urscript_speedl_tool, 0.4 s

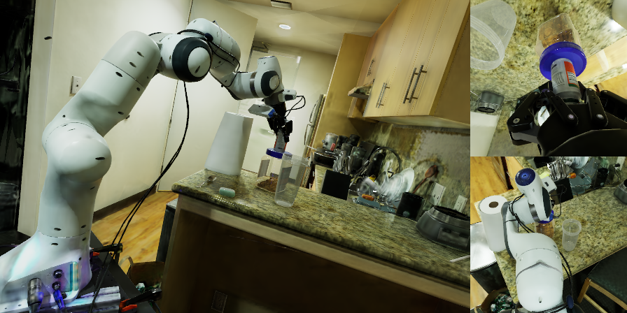R 236 114 1200, 46 85 27, -51 0 86, 51. Camera 345, 4 19 98, 97 -22 0

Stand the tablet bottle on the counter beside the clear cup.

speedl(in_tool([0.001, -0.009, -0.027, 0.01, 0.00, 0.01]), a=5)
rq_move(224)
